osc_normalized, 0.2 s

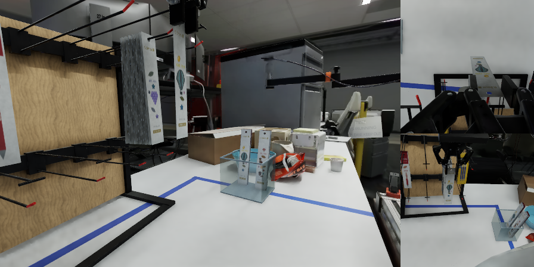R 384 137 395, 0 1 -100, -9 100 1, 33. Camera 191 398 267, 54 -83 -13, -84 -54 -2

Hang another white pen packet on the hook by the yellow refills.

[0.003, 0.001, 0.001, 0.000, 0.000, 0.000, 1.00]
